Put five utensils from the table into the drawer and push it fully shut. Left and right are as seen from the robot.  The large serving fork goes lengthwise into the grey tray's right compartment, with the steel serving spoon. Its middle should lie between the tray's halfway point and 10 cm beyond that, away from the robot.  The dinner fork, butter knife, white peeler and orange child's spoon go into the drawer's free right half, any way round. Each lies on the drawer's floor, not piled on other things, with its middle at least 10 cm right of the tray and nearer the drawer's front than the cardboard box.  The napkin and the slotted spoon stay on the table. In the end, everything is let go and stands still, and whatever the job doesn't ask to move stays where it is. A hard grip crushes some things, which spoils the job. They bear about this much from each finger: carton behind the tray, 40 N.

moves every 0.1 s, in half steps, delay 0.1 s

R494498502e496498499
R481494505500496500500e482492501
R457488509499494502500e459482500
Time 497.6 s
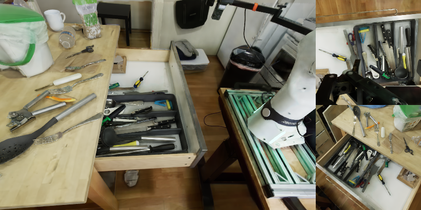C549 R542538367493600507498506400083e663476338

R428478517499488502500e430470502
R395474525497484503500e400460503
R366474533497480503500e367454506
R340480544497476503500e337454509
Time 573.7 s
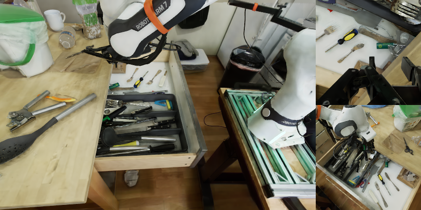C549 R466601392488594533415507448043e571493321

R420476438497468497500
R419476436498466499500
R420480438497466497500
R420482438497466497500
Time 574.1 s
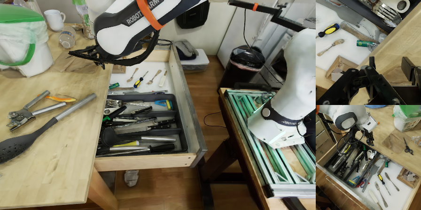C549 R456597382482594529424506435043e570493322

R419484436497466497500
R420486438497468497500
R417490437497468497500
R416494437497468497500
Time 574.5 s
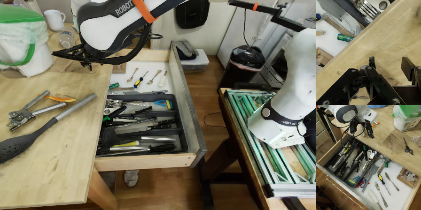C549 R446592372477594524436503423043e569494323

R414500438499468496500
R411510436499466496500
R408516433499466496500
R408522433497468497500
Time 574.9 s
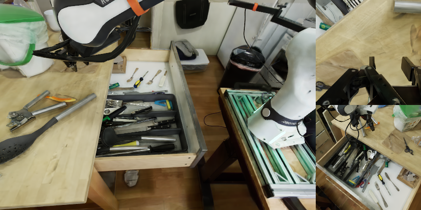C549 R436587364473594519449503414043e566497325

R406534433497468497500
R409542437497468497500
R415548442497470497500
R427550451497474497500
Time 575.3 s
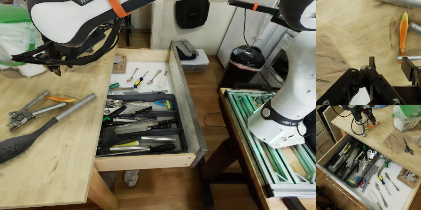C549 R425586355470594514462502407043e561503326

R438556460497480497500
R450560467497482495500
R457562470497486495500
R464560472497488495500
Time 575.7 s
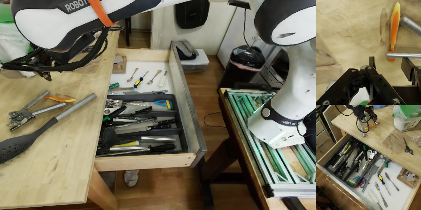C549 R418589352469594511470502405043e556510328

R468556473495488497500
R472554472495488497500
R476552473495490497500
R478552473497490495500
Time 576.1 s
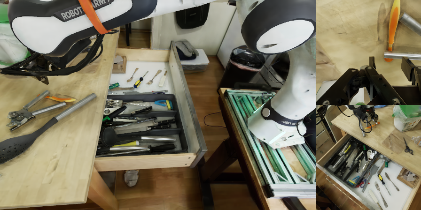C549 R415592351469594510474501404043e553515329

R480552472497490495500
R483548473497492495500
R488546476497494495500
R490542478495494495500
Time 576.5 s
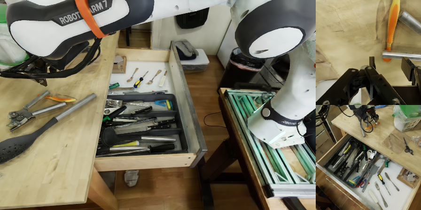C549 R413593350468594509476501403043e552518330

R492540477495494495500
R494540477495494495500
R496540476497494495500
R493536479
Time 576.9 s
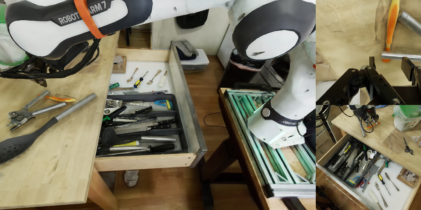C549 R413594350469595508477500403043e551519331

R492526486
R494512491
R496500499
R499492502
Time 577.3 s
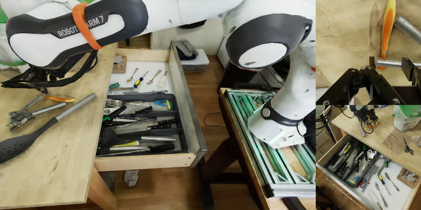C549 R412599347470595507478500402043e550523330

R501490504
R503494503
R504498501
R506500500
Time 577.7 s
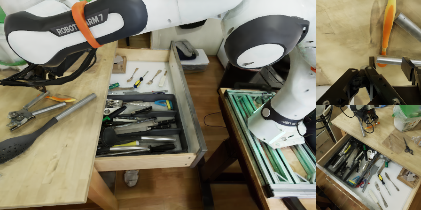C549 R412598348470595507479500402043e550524331

R506500498
R506500498
R506500498
R506500498
R503522497
R503540497
R501544496
R495546497
R489544499
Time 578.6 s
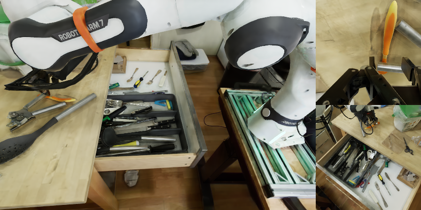C549 R413602347472596507478501402043e550524330

R487540499500498506500
R485532500500498506500
R485526500500498506500
R485522500500500506500
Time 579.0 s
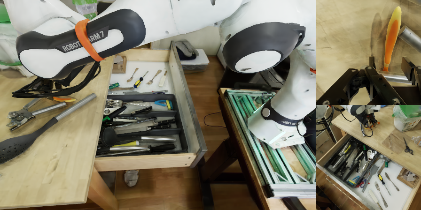C549 R414608347473596507479501402043e549526330

R485522498500500506500
R485520498500500506500
R485520500500500506500
R485520500500500506500
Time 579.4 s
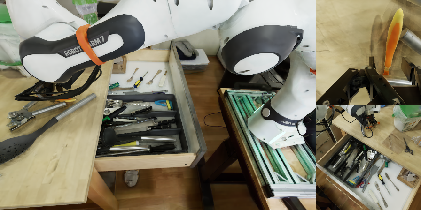C549 R414610347473596507479501402043e549527330

R485516500500500506500
R485512500500500506500
R485508500500500506500
R485506500500500506500
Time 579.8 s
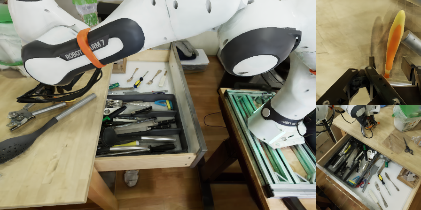C549 R414611347472596507479501402043e549528330

R489506499
R492504500
R496502501
hold
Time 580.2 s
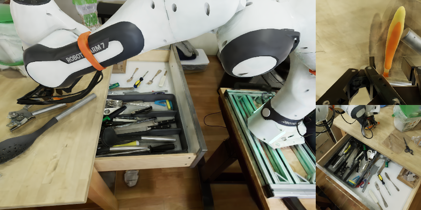C549 R412612347470595507479500402043e548528330

hold
hold
hold
hold
R500498500500500500460
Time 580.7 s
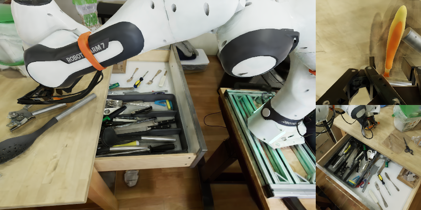C549 R412612347470595507479500402043e548528330

R500498500500500500460
R500498500500500500460
R500498500500500500469
R500498500500500500478
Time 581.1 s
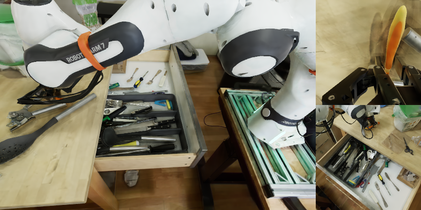C549 R412612347470595507479500402019e548528330

R500498500500500500486
R500498500500500500489
R500498500500500500489
R500498500500500500489
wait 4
R509498510
R516498521
R530498536
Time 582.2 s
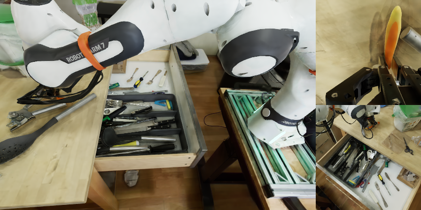C549 R412612347470595507479500402012e549528330

R543498547
R544480540
R542460526
R541432522
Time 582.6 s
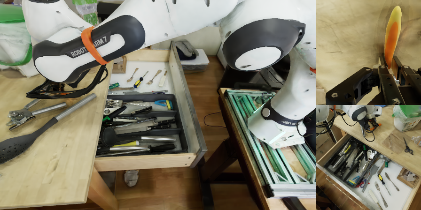C549 R414611354469595508478501402012e550524331

R544414526
R559412551501498496490
R575416574504500493490
R585444588506500490490
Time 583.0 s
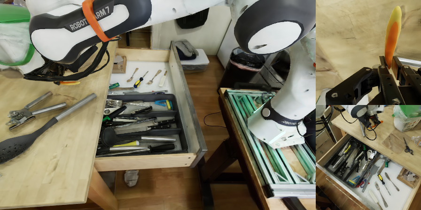C549 R416599359466594507478500402012e553516332

R590470590506500490490
R586492583504500491490
R581506582504500491490
R575510582506500492490
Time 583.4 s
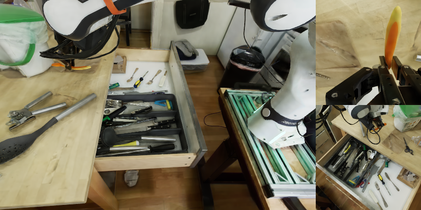C549 R425593372469595509478502403012e557507335

R569510581507498494490
R567508584507498496490
R567506584508498498490
R567504584506500498490
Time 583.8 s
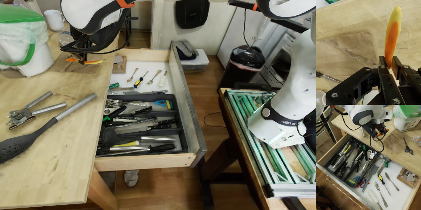C549 R432594385470595511478504403012e559503338

R567504584505500497490
R567504584505500497490
R564504580505500497490
R564504580505498497490
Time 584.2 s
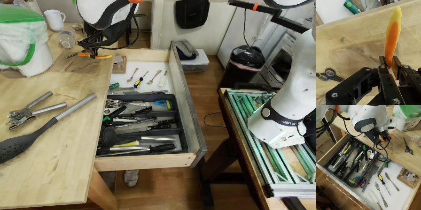C549 R439595398471595513477506403012e561500342

R564504580506498498490
R564504580
R564504580506500498490
R564504580
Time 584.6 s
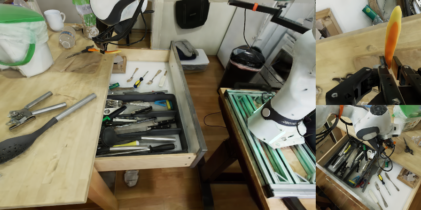C549 R446596410472595515477509403012e563499346

R561502577
R560502580504500499490
R560502580
R557504576504500499490
